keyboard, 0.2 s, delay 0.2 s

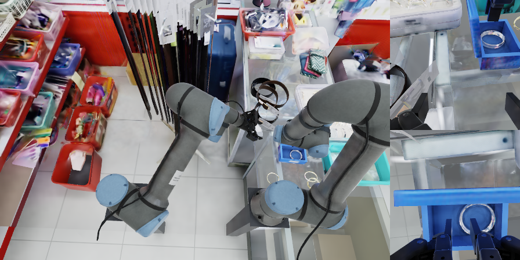R 545 1131 520, 1 100 7, 99 0 -11, 22. L 374 1141 604, 81 58 -7, -13 6 -99, 87. Camera 1241, 0 88 47, 100 0 0

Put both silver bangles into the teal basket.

R> f4 s4 k1 L> a4 r1 s1
